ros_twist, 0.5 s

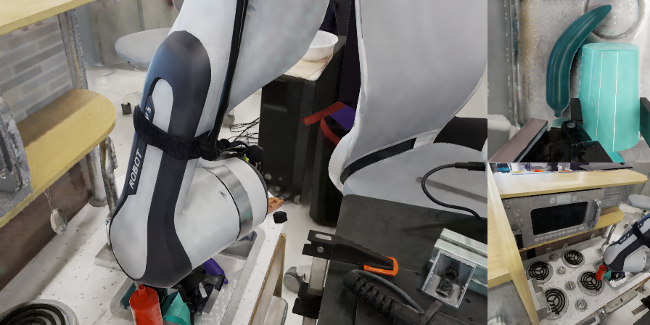R 561 -123 -38, 3 1 -100, -100 -9 -3, 45. Camera 317 273 533, 28 -80 -54, -94 -33 0

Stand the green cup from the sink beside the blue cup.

twist: {linear: {x: -0.001, y: -0.003, z: 0.127}, angular: {x: 0.01, y: 0.00, z: 0.00}}
gripper: {position: 0.004}
